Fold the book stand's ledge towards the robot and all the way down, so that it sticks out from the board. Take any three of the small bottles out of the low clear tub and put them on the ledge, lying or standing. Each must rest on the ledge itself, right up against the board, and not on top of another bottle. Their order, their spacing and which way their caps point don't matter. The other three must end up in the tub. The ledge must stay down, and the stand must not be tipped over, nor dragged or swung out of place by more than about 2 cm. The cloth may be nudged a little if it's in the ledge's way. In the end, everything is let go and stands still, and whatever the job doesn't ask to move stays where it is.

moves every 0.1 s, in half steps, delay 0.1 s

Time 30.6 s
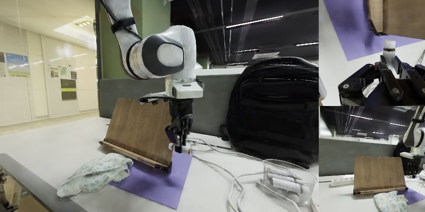C507 R516548351505600508561490579022e448402296

R420494518506494492490
R417494523506494492490
R417496526507494493490
R409498535507492493490
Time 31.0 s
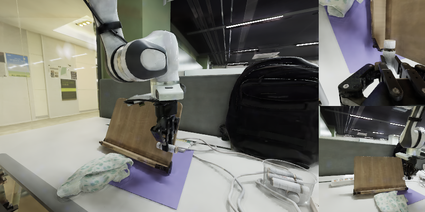C507 R506549357506599510560488579022e445401297

R426496524506494492490
R430506525506494492490
R434514524506494492490
R439520523506492492490
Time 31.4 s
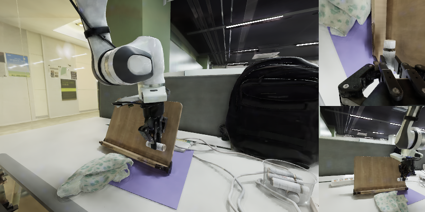C507 R496551363507599512559486580022e442401299

R454518513504492493490
R473528504503494494490
R487532498503494494490
R494536497503494494490
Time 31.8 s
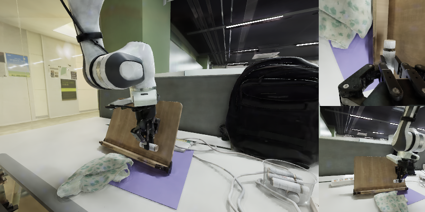C507 R491554366508599513558485580022e442402302

R496536498503494494490
R496530501502494496490
R497522503502494496490
R497518506503494494490
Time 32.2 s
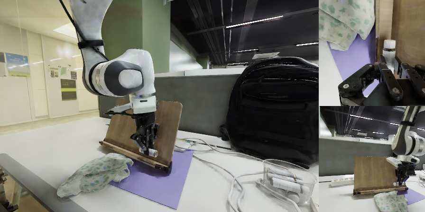C507 R490559366508599513558485580022e444405305

R497518506503494494490
R496518504503494494490
R496518504503494494490
R496512504503494494490
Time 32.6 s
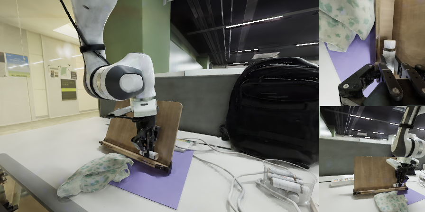C507 R491561366508599513558485580022e445406307

R496508504502494496490
R493504504502494496490
R493500504504494496490
R493500501503494497490
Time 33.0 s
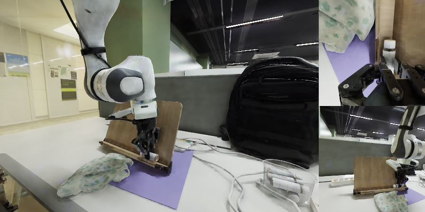C507 R491562366509599513557485580022e446407308

R493500501503494497490
R492500500503496497490
R492500497
R490500496
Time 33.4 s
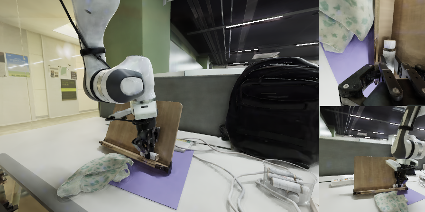C507 R491562367510599514556483581022e446407309

R493498496
R497498497
R500496497
R501496499
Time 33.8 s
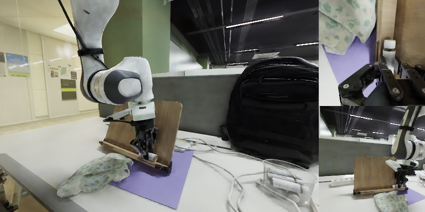C507 R490563367510598515555482581022e446407309

R501496499
R500496500
R500496500
R500496500
R500496500
R500496500
R500496500
R499496499500500500514
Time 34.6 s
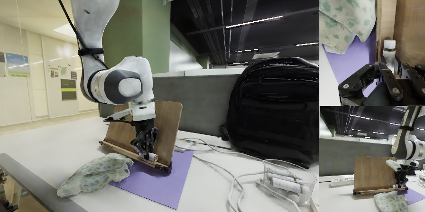C507 R490563367510598515556482581022e446407308

R499498499500500500510
R499498499500500500510
hold
hold
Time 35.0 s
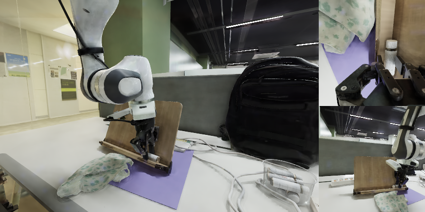C507 R491562367510598515556482581033e446407308

hold
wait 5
R499464493
R498426486
R519418468496498501494
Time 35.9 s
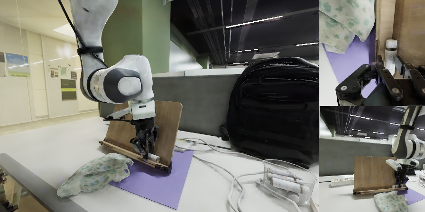C507 R491561367510598515556482581032e445406307

R539422451491498503494
R557438441489496503495
R570458434489494503500
R577474435489494503500
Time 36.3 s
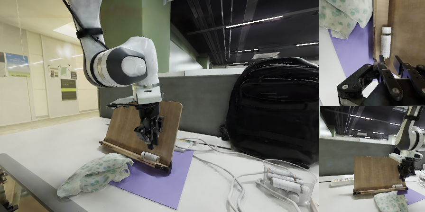C507 R496550362510599513556483581026e441401299

R581484440487494501500
R562492460489494503500
R567492469489494503500
R576492475490492504500
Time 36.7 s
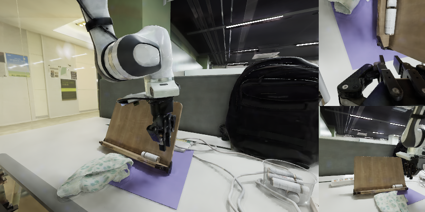C507 R506547353510599509556487582026e442399295

R590492472489492503500
R577498479491494503500
R582506482490494504500
R588512485489492503500
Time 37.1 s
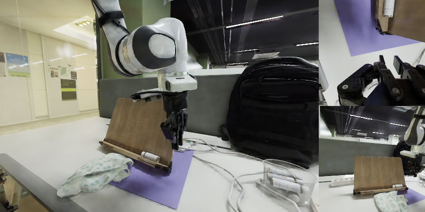C507 R516544348510599506555490583026e444399293

R601512487487492504500
R585516491489494503500
R591516494490494504500
R595518495490494504500
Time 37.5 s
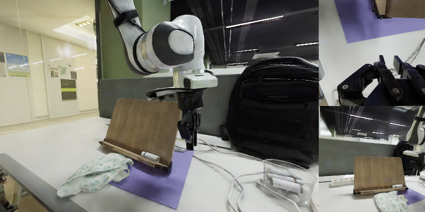C507 R526543345509600503554492584026e448402295

R606516495487492504500
R588516496490494504500
R592518501490494504500
R595520501490494504500
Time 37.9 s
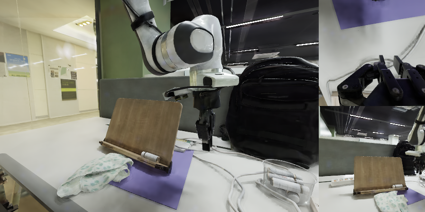C507 R538542344508600500553495585026e453405297

R607518503489492503500
R588520502490492504500
R592520504490492504500
R598522504490494504500
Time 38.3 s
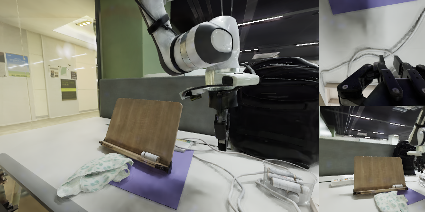C507 R549542343508600498552498585026e459409299

R609520504489494503500
R589520504491494503500
R592522504490492504500
R596522505490492504500
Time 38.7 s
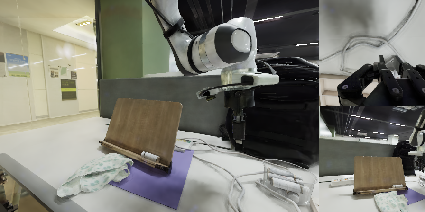C507 R561542343508600495552500585026e465415301

R607520505489492503500
R588520508491492503500
R590524508490492504500
R596524508490492504500
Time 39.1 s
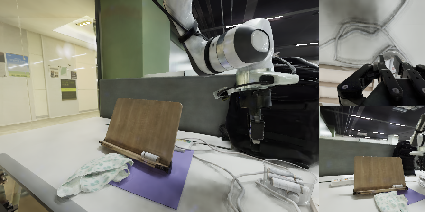C507 R573542342507599493552503586026e471422303

R602522508489492503500
R589522509490492501500
R580524509491492503500
R570524510491492503500
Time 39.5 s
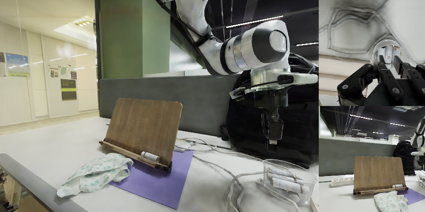C507 R584542341507599490551505586026e477431305

R565522513491492503500
R558522511493492501500
R549522514493492501500
R542522512494492503500
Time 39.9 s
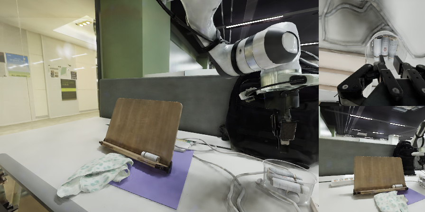C507 R592542341506599488551507586026e482439305

R536520512494492503500
R534520512494492503500
R529520513494492503500
R528520512496492501500
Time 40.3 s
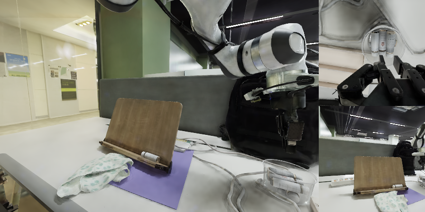C507 R596542341506599487551508586026e485444305

R521520513496490501500
R515520513496490501500
R508520514496492501500
R504518513496492501500
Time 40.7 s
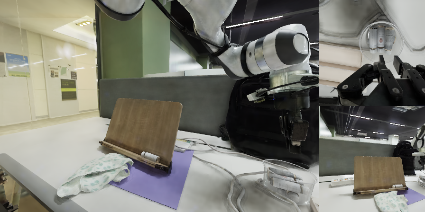C507 R599543341506599487551508586026e486448305

R503518511496492501500
R503518511497492503500
R503514511496494501500
R505506511
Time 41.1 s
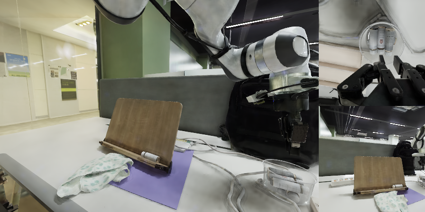C507 R598545341505599486549510587026e487450305

R505498511
R504494507
R503494503
R500496497
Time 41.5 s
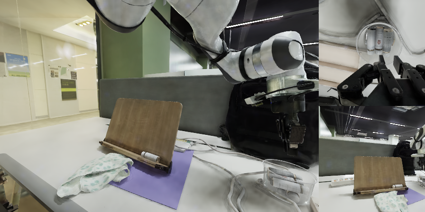C507 R599545343506599484548511587026e487453306

hold
hold
R497502500
R496502501
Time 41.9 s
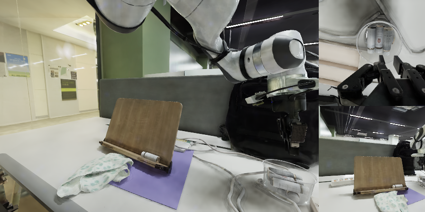C507 R600545343506599484548511587026e487453306

R496502501
R496502501
R496502501
R496502501
R496502501
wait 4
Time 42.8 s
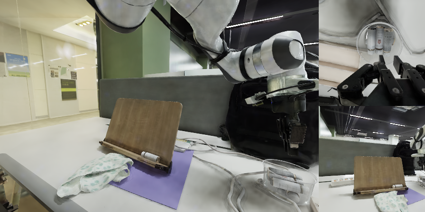C507 R599545343506599484548511587026e487454306

hold
R501526501501498501500
R503550503
R504564504503496503500
R508568506
R515562507
R521550510504498496500
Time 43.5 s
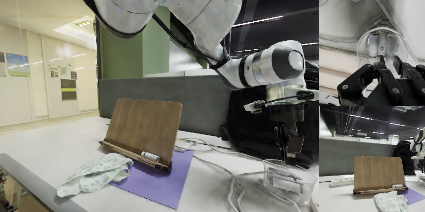C507 R597553342502599484547513587026e488457307

R522540512504498496500
R522524512503498494500
R522520512503498494500
R521520513503498494500
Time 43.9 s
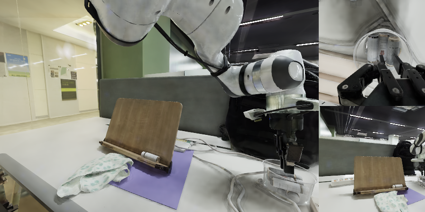C507 R597559342502599485547513587026e489460306

R520520512503498494500
R521524510503498494500
R521526510503498494500
R520524509503500494500
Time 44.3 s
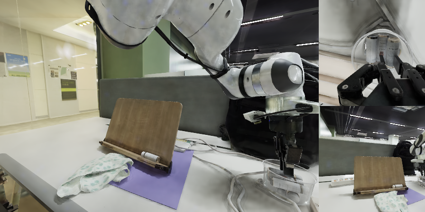C507 R597560342502599485546513588026e489462307

R517524509
R515522507
R515520507
R515520507
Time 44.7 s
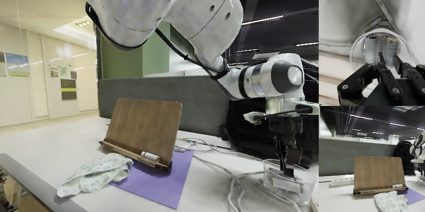C507 R598561342503599485546512588026e489463306

R515518507
R514518506
R510512504
R507508502
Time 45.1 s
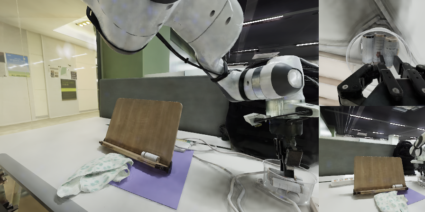C507 R599562343504599486546511588026e490465306

R503506500
R501506501
R499506501
R499506501
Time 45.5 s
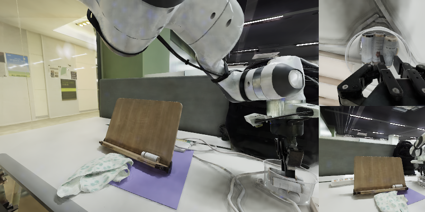C507 R600563343505599486546510588026e490466306

R497506500
R497506500
R497506500
R497506500
R497506500
R497506500
R496506501500500500474
R496506501500500500474
